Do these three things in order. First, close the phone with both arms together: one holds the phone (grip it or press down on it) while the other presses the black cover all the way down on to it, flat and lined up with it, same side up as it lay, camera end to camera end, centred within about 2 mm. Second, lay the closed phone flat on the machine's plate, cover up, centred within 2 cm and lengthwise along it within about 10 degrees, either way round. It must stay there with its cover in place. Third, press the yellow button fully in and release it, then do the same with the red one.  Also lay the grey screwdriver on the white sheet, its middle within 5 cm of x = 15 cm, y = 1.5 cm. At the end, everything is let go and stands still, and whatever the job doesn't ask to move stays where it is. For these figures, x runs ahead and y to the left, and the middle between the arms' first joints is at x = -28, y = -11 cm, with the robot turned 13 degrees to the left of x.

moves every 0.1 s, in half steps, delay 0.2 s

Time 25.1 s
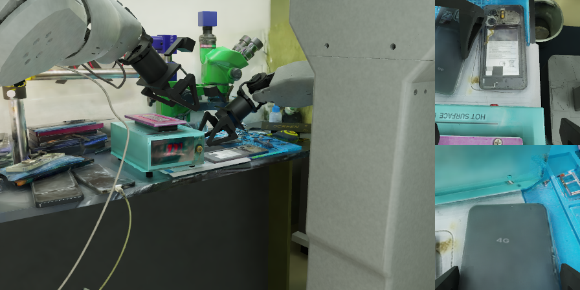C514 R489565510426559467460502592075e622520474 L481539473554574540560499420089e453501344

R535494464502474499490
R528494479503488501490
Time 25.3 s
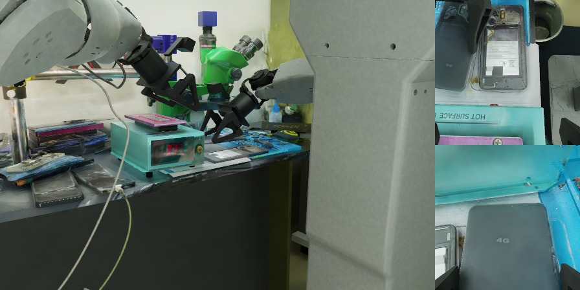C514 R492565506430559460453503588075e624520475 L481539473554574540560499420089e453501344

R516494487
R517502484
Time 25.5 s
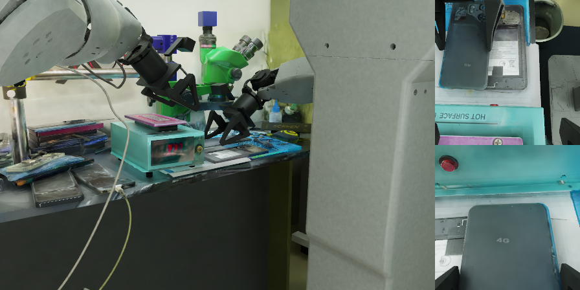C514 R495564503433559455446503584075e626519477 L481539473554574540560499420089e453501344

R517504480
R519504479
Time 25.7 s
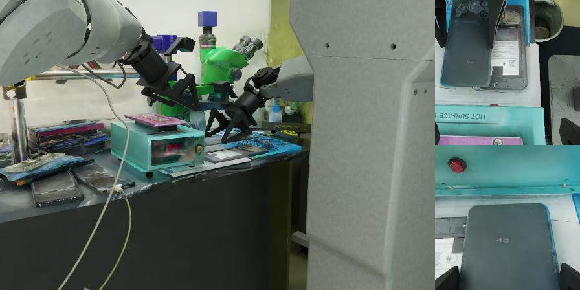C514 R496564502434559454445502583075e628518476 L481539473554574540560499420089e453501344

R512502488
R510500492
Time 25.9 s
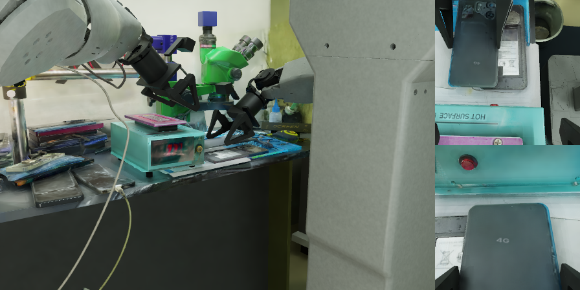C514 R498564500434559454445503583075e629518476 L481539473554574540560499420089e453501344

R508498492
R509498490
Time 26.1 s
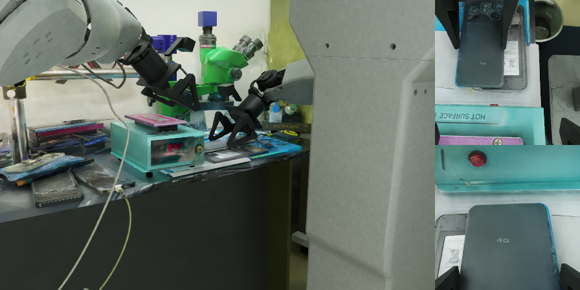C514 R499565498434559454444503583075e630518475 L481539473554574540560499420089e453501344

R512502488
R514502487
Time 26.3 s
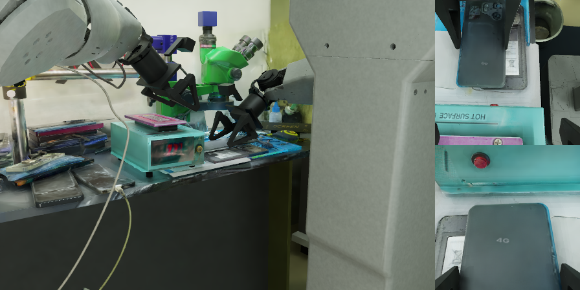C514 R499565497434559454444503583075e631518474 L481539473554574540560499420089e453501344

R510502493
R506500500
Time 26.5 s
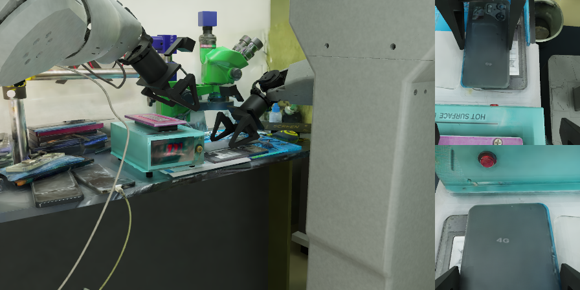C514 R500565496434559454444503583075e632518473 L481539473554574540560499420089e453501344

R502498504
R502498504
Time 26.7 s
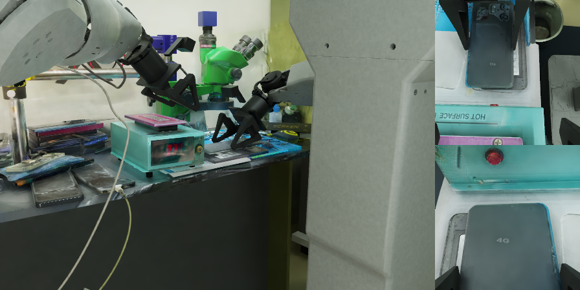C514 R501565495434559454444503583075e633518473 L481539473554574540560499420089e453501344

R502496504
R502496504
hold
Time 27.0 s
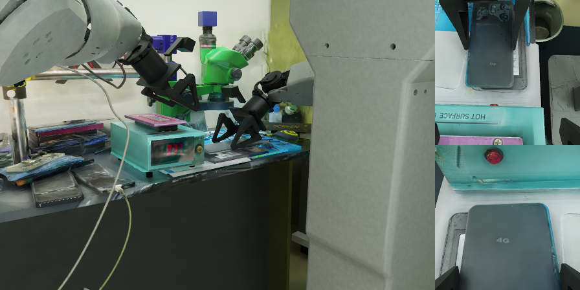C514 R501565495434559454444503583075e633518473 L481539473554574540560499420089e453501344

hold
hold
